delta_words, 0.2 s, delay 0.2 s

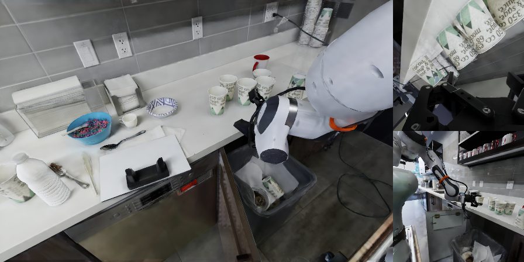R 247 421 667, 19 8 98, -72 -67 19, 88. Camera 538, -4 66 75, 100 6 0

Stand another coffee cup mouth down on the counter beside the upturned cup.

R left 41 down 11 away 12 tipnear 3 cw 3 tipleft 10 open 1
